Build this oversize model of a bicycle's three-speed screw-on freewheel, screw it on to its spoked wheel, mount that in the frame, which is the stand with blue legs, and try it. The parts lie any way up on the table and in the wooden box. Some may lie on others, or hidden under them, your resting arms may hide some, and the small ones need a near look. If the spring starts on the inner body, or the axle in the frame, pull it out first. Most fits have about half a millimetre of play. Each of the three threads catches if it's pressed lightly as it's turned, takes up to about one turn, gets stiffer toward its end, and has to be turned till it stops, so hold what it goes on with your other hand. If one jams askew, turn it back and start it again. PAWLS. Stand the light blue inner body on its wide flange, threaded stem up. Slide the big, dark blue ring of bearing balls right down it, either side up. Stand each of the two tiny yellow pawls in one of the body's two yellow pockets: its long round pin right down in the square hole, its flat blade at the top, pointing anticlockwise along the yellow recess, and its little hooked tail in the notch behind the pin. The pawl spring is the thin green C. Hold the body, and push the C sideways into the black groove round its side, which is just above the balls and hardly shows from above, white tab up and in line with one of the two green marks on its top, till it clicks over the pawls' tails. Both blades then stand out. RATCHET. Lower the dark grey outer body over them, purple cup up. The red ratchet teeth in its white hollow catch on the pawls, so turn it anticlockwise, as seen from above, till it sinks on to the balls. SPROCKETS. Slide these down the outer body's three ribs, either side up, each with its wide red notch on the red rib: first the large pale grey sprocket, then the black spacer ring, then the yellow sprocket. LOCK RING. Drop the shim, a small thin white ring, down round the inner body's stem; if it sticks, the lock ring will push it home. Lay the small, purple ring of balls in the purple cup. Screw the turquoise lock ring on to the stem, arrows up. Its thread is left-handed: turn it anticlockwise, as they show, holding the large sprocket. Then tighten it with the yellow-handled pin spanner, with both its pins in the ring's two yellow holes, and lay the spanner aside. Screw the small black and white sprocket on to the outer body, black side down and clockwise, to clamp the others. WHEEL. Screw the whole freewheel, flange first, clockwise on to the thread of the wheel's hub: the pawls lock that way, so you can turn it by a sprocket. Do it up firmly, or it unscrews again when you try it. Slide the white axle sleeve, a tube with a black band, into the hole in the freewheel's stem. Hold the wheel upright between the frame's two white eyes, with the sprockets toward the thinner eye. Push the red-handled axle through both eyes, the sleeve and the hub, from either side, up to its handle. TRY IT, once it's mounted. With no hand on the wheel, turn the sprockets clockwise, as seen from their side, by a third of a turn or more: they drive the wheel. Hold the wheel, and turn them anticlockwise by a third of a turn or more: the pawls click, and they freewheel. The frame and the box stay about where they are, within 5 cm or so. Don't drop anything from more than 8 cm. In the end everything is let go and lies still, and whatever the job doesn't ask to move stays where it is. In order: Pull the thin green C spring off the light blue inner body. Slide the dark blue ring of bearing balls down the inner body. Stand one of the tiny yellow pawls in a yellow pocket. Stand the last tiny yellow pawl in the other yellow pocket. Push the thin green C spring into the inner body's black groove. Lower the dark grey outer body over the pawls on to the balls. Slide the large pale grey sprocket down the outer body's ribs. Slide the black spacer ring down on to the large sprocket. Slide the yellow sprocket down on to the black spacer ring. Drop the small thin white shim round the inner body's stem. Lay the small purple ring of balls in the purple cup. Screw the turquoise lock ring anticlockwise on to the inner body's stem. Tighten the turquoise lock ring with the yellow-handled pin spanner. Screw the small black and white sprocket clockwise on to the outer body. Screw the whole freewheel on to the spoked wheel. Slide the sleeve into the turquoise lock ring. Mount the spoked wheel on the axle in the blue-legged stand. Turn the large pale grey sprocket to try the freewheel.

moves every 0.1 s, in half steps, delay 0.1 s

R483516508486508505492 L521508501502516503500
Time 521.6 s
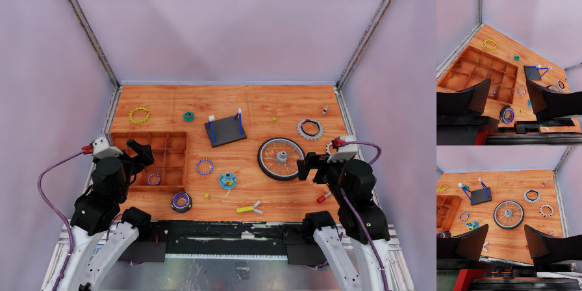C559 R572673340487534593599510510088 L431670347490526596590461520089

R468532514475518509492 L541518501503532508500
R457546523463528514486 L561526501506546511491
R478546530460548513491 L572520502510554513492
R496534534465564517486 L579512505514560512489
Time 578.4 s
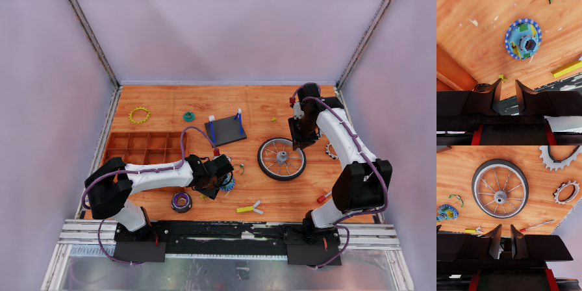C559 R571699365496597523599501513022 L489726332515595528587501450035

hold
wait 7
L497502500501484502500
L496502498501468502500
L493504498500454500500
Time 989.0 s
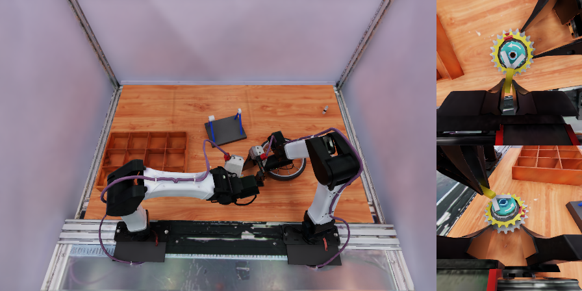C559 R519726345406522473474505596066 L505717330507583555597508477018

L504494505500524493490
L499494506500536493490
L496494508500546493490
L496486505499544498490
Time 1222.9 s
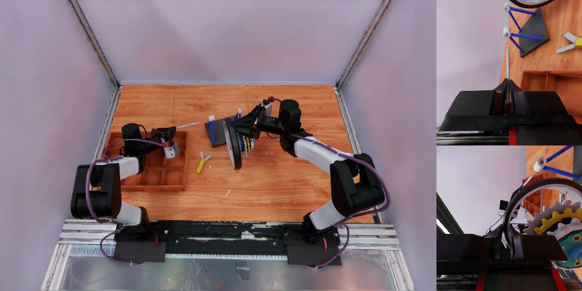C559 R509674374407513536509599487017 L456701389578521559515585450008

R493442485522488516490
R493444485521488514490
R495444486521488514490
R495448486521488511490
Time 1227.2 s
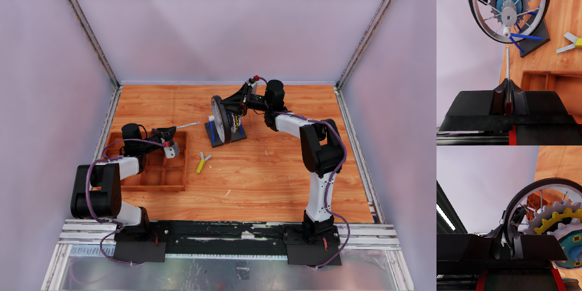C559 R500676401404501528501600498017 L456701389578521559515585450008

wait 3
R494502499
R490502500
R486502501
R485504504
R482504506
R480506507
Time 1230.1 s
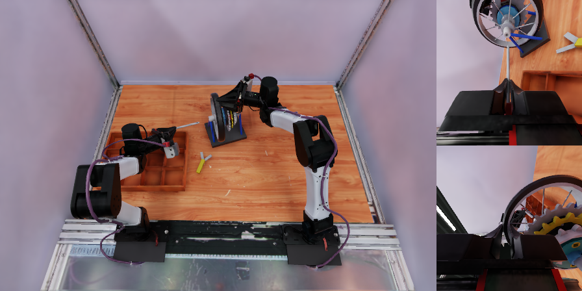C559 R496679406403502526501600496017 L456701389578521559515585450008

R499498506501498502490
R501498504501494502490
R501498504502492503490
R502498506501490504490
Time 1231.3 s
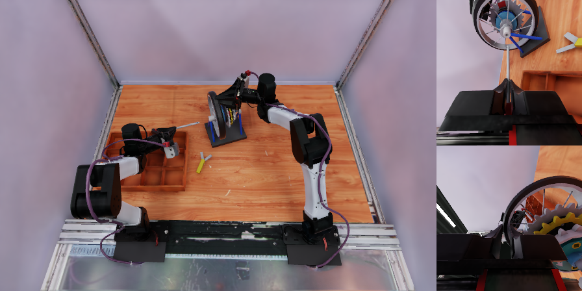C559 R495679409402501521500600498017 L456701389578521559515585450008

R510496487494490502490
R510496487494492502490
R510498490494494502490
R508498494
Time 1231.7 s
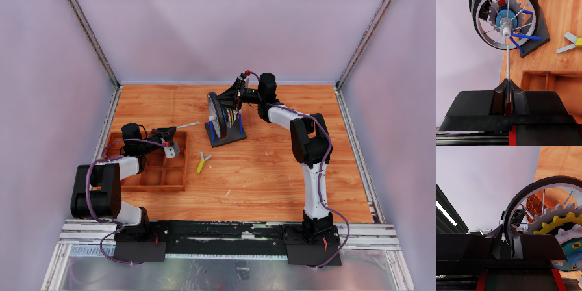C559 R495679408402500518500600497017 L456701389578521559515585450008

R505502496
R504504499
R503504500
R501506502
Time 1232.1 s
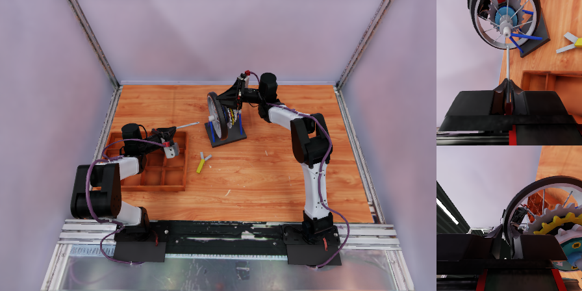C559 R496678407401500516499600496017 L456701389578521559515585450008

R501506502
R502506499500506500490
R499508496498508501490
R499506496498508501490
R497494500501506502490
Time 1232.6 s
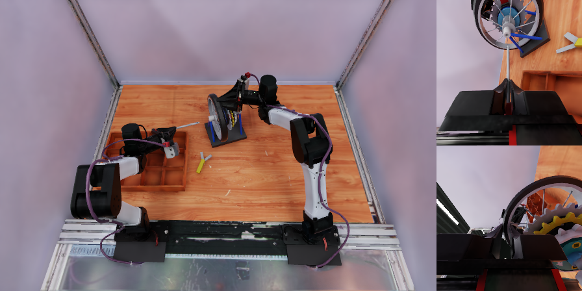C559 R496680407401500516499600495017 L456701389578521559515585450008

R496488501
R496488501
R496488501
R496488501
R496488501
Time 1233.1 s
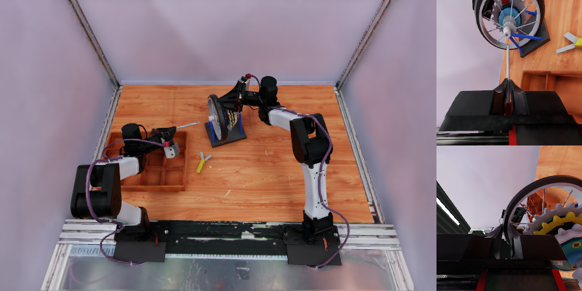C559 R496681407401499517498600494017 L456701389578521559515585450008

R496488501
R498488501
R500488500
R500488500
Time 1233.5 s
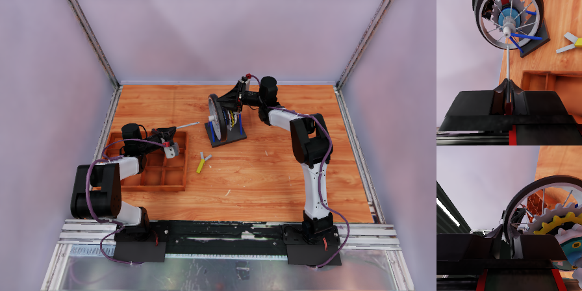C559 R496681407402499519498600494017 L456701389578521559515585450008

R499490498
R500490497
R500490497
R500488497
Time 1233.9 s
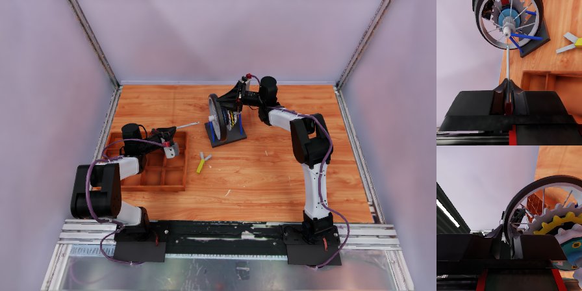C559 R496681407402500520499600494017 L456701389578521559515585450008

R500486497
R499482498501496502490
R499482498
R499484498
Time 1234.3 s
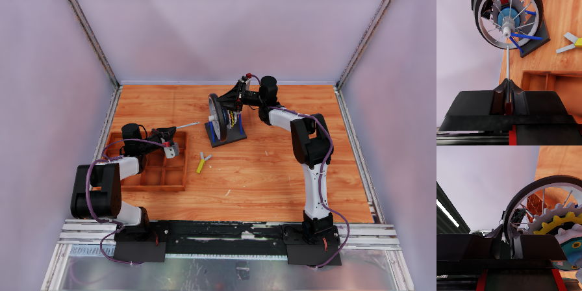C559 R496680407402500520499600494017 L456701389578521559515585450008

R499484498
R499484498
R499486498
R499486498
R499486498
R499486498
R499490498
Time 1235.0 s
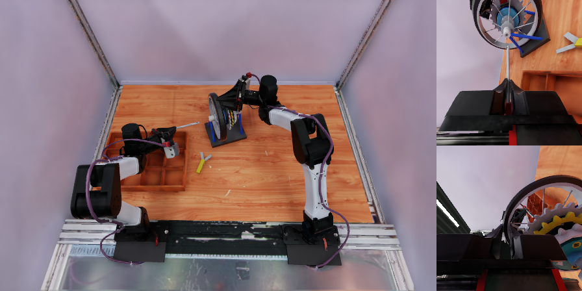C559 R496679407402500520499600495017 L456701389578521559515585450008

hold
R499504496
R499506496
R500506497
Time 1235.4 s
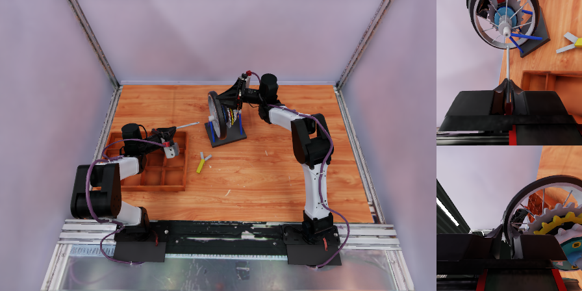C559 R496677408402499519498600496017 L456701389578521559515585450008

R502504499
R500504500
R500506500
R499508496
R501510494499498498490
R501510494
R501510494
R501510494
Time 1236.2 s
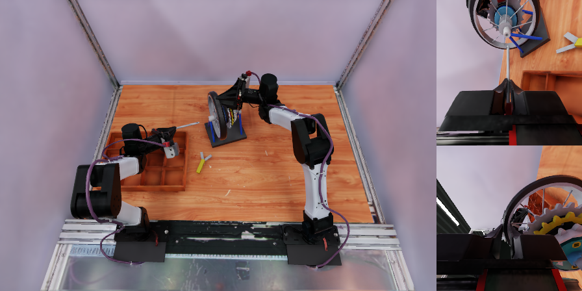C559 R496677407402499518498600495017 L456701389578521559515585450008

R502510496
R502510496
R500510497
R500508497
R500504500
hold
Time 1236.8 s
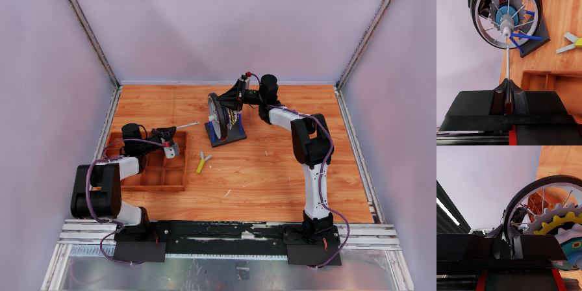C559 R496678407402500518499600494017 L456701389578521559515585450008

hold
hold
L511500504
L522500509500498500494
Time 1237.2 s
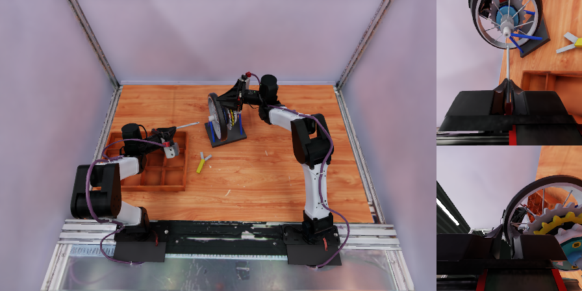C559 R496678407402500518499600495017 L456701389578521559515585450008

L517500509
L520500513
L515500516
L518500517
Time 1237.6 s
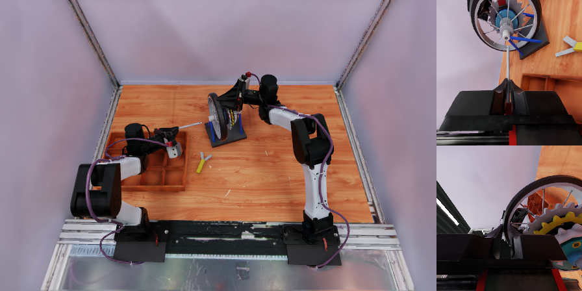C559 R496679407402500518499600495017 L458702389578521559515585450008

L515498516
L513492517
L512490519503494500494
L516490521504496499494
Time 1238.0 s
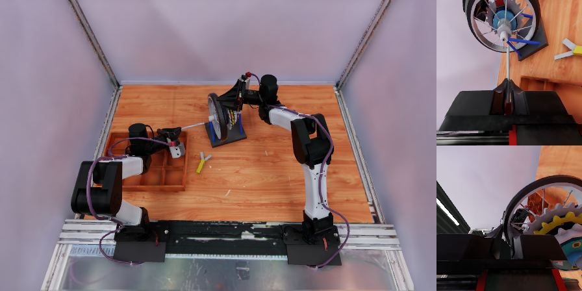C559 R496679407402500518499600495017 L461703389578522559515584448008

L516488521504496499494
L510486520506496501494
L506482521507496500494
L503480520507496500494
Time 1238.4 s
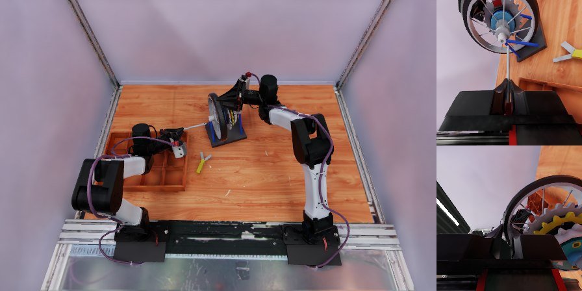C559 R496679407402500518499600495017 L463704390577523559515584447008

L502480519507498500494
L503482518507498500494
L502482516507498500494
L503486513
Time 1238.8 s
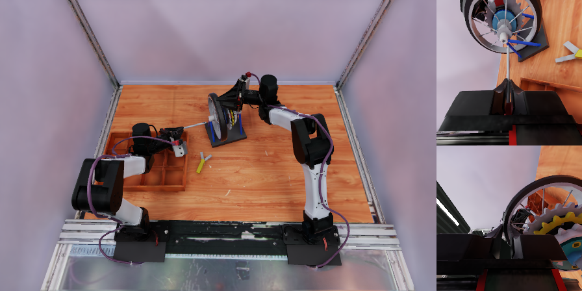C559 R496679407402500518499600495017 L463703391577523560515584449008

L502492509
L501496504
hold
hold
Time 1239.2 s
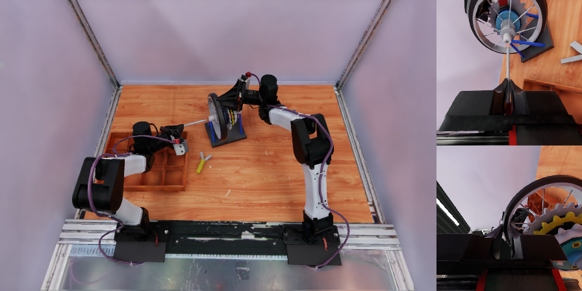C559 R496679407402500518499600495017 L463702392576521561516586451008

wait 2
L506500501
L511498501499504498494
L515498503
L516498505
L514500502
